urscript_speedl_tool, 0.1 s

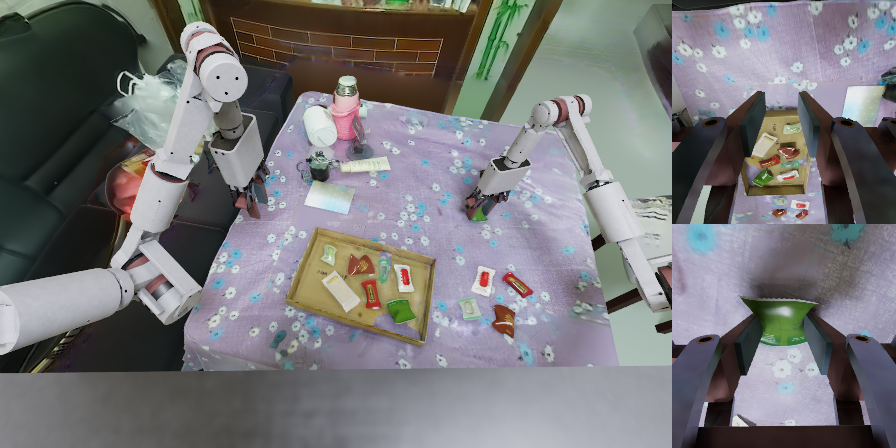R 391 699 494, 0 100 0, 97 0 26, 38. L -148 518 379, 1 100 1, 29 -1 96, 30. Base. Head 0 57. Camera 716, 1 84 54, 100 -1 0

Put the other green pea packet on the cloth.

speedl(in_tool([-0.021, -0.008, -0.070, 0.00, -0.06, -0.01]), a=5) # right
rq_move(147) # right
speedl(in_tool([0.000, 0.000, 0.000, 0.00, 0.00, 0.00]), a=5) # left
rq_move(156) # left
set_base([0.000, 0.000, 0.00])
set_head([0.00, 0.00])
